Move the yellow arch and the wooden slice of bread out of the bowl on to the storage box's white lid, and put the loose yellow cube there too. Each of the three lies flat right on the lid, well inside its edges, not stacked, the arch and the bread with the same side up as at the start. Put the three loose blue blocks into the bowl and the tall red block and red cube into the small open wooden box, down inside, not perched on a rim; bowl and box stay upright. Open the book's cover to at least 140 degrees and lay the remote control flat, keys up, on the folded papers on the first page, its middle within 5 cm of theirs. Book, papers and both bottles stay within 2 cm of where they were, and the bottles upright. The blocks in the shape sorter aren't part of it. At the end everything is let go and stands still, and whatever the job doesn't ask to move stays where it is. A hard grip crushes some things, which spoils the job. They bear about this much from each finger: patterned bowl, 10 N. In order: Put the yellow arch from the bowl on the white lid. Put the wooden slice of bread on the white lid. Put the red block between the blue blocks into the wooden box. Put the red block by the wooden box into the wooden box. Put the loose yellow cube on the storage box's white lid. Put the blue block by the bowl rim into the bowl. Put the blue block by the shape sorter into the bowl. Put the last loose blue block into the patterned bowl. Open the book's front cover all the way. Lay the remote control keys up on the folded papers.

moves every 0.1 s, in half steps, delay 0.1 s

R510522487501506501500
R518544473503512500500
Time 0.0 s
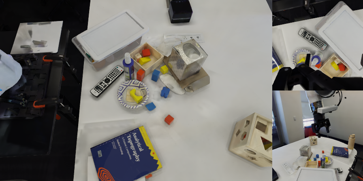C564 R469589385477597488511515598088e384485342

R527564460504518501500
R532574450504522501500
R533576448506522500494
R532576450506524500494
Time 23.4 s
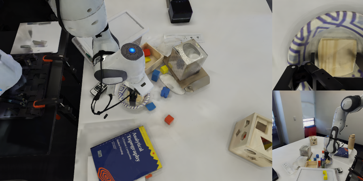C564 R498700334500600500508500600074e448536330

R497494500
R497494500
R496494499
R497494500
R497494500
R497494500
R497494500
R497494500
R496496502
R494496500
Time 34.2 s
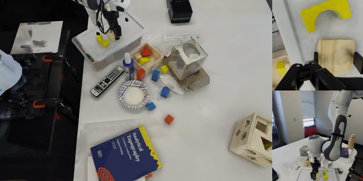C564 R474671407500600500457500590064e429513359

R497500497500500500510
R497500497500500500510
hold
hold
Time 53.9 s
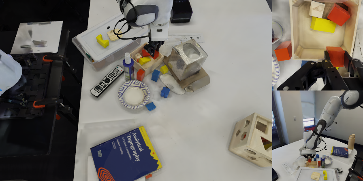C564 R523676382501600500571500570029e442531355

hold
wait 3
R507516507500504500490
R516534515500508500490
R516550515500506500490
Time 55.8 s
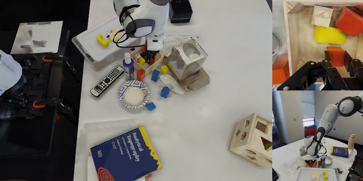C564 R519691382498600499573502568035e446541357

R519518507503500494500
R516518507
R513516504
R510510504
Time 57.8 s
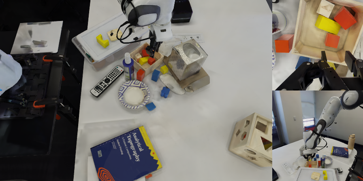C564 R522676381497600500551502586040e443531353

R464466468500444514507
R465462470500444514500
R464460465500444514500
R462456461499444513500
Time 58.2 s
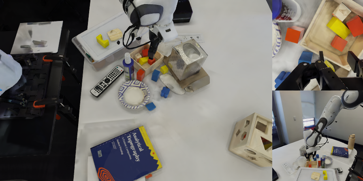C564 R519674378491600498526504596047e443529349

R461456460499444513500
R460456458499442513500
R458460460499442513505
R461462460499442513505
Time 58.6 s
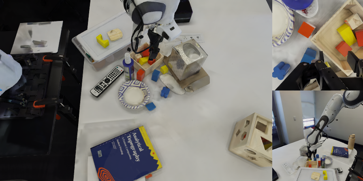C564 R517671374487599495500505600048e443527346

R464466463499444513506
R465468464499444513500
R468472467499444513500
R470474468499444513500
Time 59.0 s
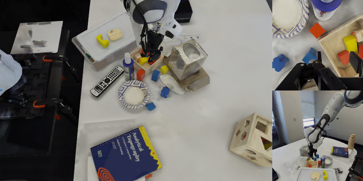C564 R514669370484598492473504596054e442526343

R473478471497444511500
R475480474497442511500
R480484475497444511506
R481490476497446511506
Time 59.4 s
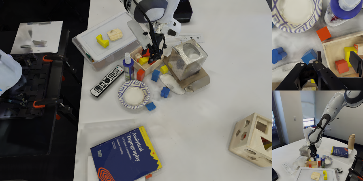C564 R512669368482597487448502586055e442526342

R485502475499460510500
R488512475499472507500
R490518476499482504500
R490520479500488503500
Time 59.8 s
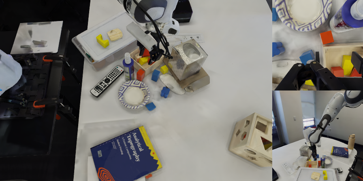C564 R511670366480597483436500577060e443526342

R490518482499492501500
R493514485500494500500
R494514486
R494514486
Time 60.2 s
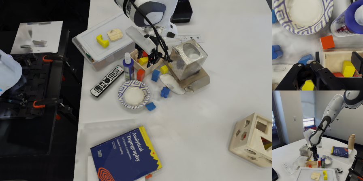C564 R509673365479596483435499576060e444528342

R495514485500494497500
R497510486
R497506486
R498502487
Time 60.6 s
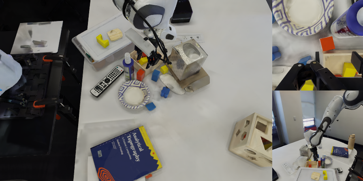C564 R508675365479596483435499576060e444529341

R500498486
R500498486
R500498486
R498496490
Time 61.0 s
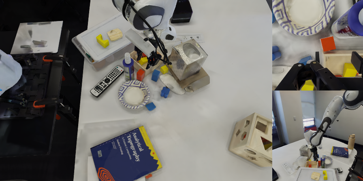C564 R509676364480596482434500575060e444529341

R497496494
R497492500
R497492503
R497492503
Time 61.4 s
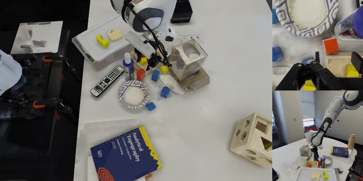C564 R509676363481596482433500574060e444529340

R496492502
R497494500
R499496499
hold
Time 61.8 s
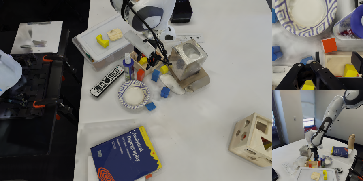C564 R508675363481597482433500574060e444528340

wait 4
R503506500
R503512500
R504518498
R506524500500498500500
R507530498
R510532498
R510534498
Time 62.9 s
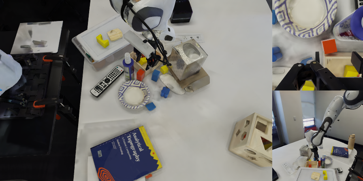C564 R508676363480596482432500574060e444528340

R513536498
R514536497
R514538494
R515538495501498499500
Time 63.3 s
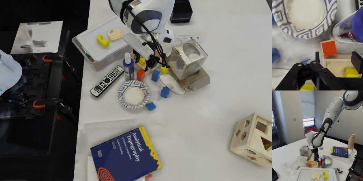C564 R507679363480596482432499574060e445530340

R515534495
R515534495
R515534495
R515536495
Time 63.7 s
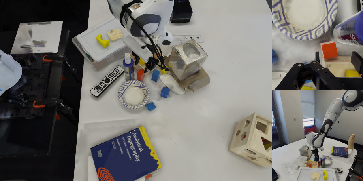C564 R506681362480596483432499574060e446531339

R515538495
R515538495
R517534497
R515532495
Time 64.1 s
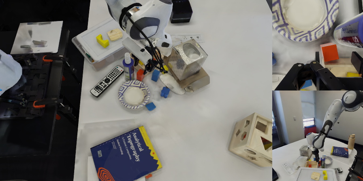C564 R505683362480596483432499573060e446532339

R513532495
R511534494
R508536494
R507536493
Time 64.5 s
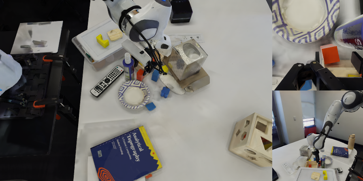C564 R505685361480597483432499573060e447534339

R507534493
R508528494
R510522496
R511520497
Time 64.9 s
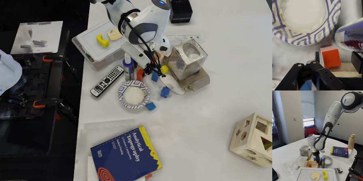C564 R504687361480597483432498573060e447535339

R513518498
R511516500
R511514500
R510508501
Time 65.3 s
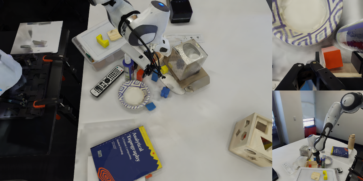C564 R505689360480597483432499573060e448536339

R507504501
R503500503
hold
hold
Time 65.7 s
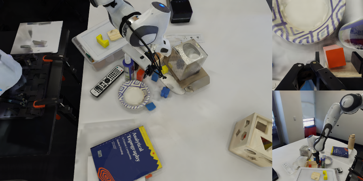C564 R506690361481597483432500573060e448537340

hold
R497498497
R497498497
hold
hold
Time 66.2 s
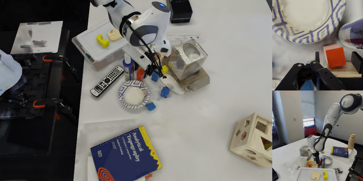C564 R506690361481597483432500573060e448537340

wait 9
R497498500499500501460
R497498500499500501460
R497498500499500501460
R497498500499500501460
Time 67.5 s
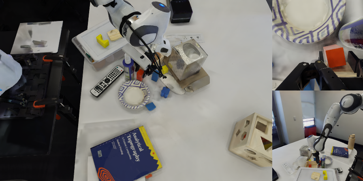C564 R506690360481597483432500573039e448537340

R499496501500500500462
R499496501500500500471
R500496500500500500472
R500496500500500500472
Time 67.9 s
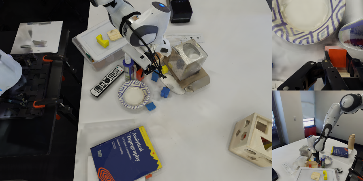C564 R506690360481597482432500573029e447536340

R500496500500500500472
R500496500
R499498501
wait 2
R490460499
R483422498
R490384504
R499360510
R511384532503492500490
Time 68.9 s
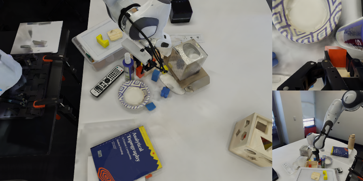C564 R506678361481596481431501572029e444529340

R516420544504484501490
R512462542506484503490
R514494541506482503490
R519510538504480504490
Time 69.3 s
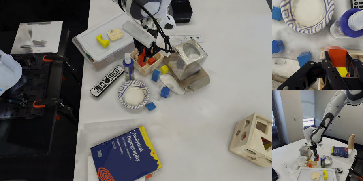C564 R507666367483596480427502568029e440522341

R526514536503480503490
R530514535503482503490
R529524528504486501490
R526532519504490501490
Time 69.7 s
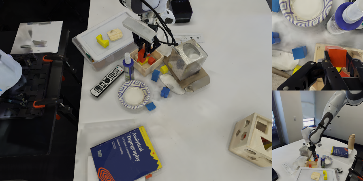C564 R508665372484596479423501563029e441523343

R524538512504492501490
R523540511503494500490
R523540511503494500490
R524538512503494500490
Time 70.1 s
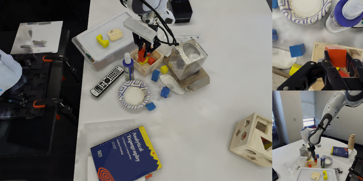C564 R508668373483596479422500563029e442524344

R526532511503494500490
R526526508501494499490
R526522505503494497490
R524520504503494497490
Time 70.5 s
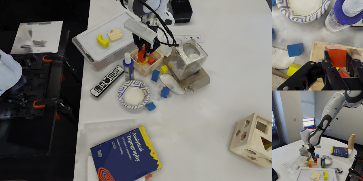C564 R508669374483596479422500562029e442526344

R524518504
R524518504
R521518504
R516516504
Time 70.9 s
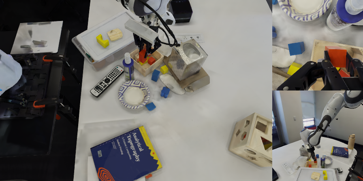C564 R510670374484596479421500561029e443527344

R511512503
R506506500
hold
R501496499
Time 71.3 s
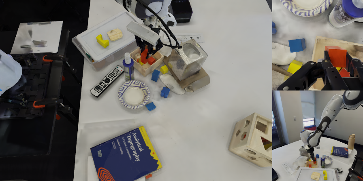C564 R511672374484597480420500560029e444529344

R499496499
R499496499
R497496500
R497496500
R497496500
R497496500
R497496500
R497496500
R496496499
R497496497
R497496497
R497496497
R496496499
R496498499
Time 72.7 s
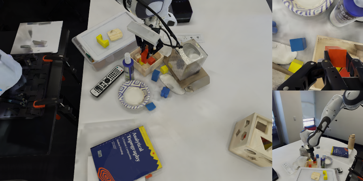C564 R512672375485597480420500560029e444529344

R494500497
R494500497
R496500499
hold
hold
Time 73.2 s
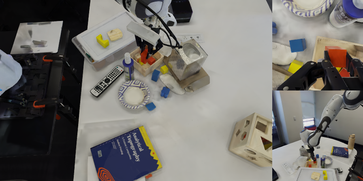C564 R511672374485597480420500560029e444529344

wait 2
R510518504
R519534507
R519552510
R520568511
R519578512
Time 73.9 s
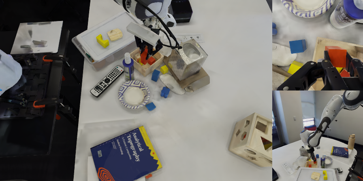C564 R511675374484597479420500560029e445531345

R519582510
R517576508
R519570507
R514558505
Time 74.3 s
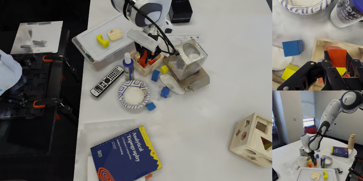C564 R510683374484596480420499560029e447536346

R509548505
R509536505
R511528505
R514522505500504497514
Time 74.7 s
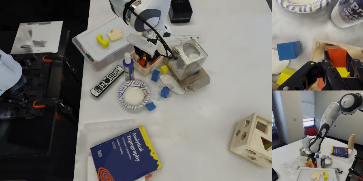C564 R509687374484597480419499559029e448538346

R514520505500504497510
R514520505500504497510
R513518507
R510516507
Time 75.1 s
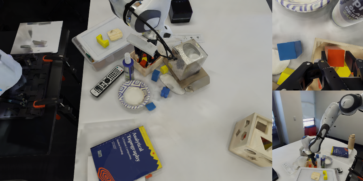C564 R510688374484597480420500560039e448540347

R506510506
R504504504
hold
hold
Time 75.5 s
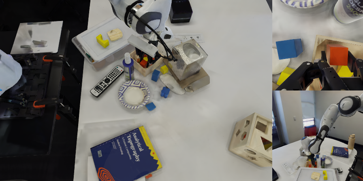C564 R511690374485597480421500561039e449542347

R497496500
R494496500
R494496500
R494496500
R491456497
R489416495
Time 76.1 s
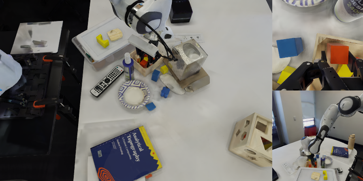C564 R512689375485597480420500561039e448540346

R503400489508506497500
R511394480517514494500
R515412467528522491500
R518436461537528488500
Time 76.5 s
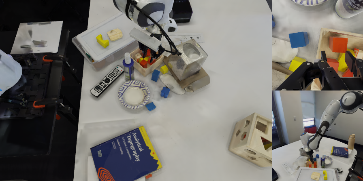C564 R517677375489598486424501564039e446534342

R519460460539528485506
R520474461542528485506
R528484465542526482506
R535490467542526482500
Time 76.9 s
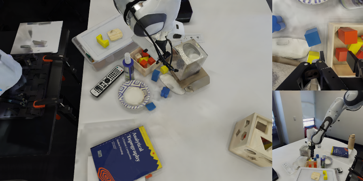C564 R524673369498600506435494576045e445530331

R539496471542526482500
R541506475542524482500
R527510487532516487500
R524518492524512490500
